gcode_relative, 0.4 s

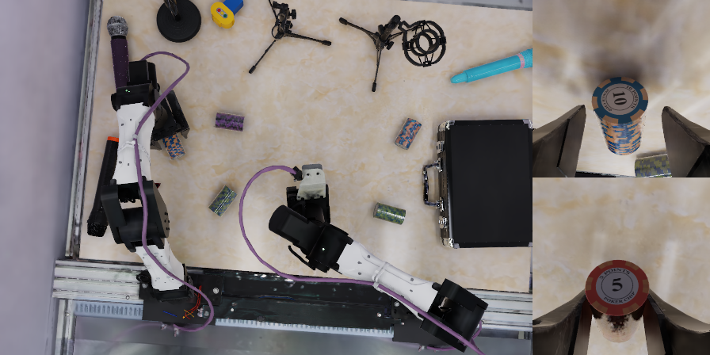R 233 22 70, 62 7 -78, 16 -99 4, 38. L 359 361 27, -6 -4 -100, 47 -88 1, 67. Camera 217 116 1281, 5 0 -100, 7 -100 0

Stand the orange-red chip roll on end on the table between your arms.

T1 G91 G1 X32.5 Y-13.1 Z-0.5 A3.5 B-22.8 C-4.5 S27.0
T2 G91 G1 X-0.8 Y-0.5 Z-0.2 A-0.2 B0.1 C-0.2 S66.2
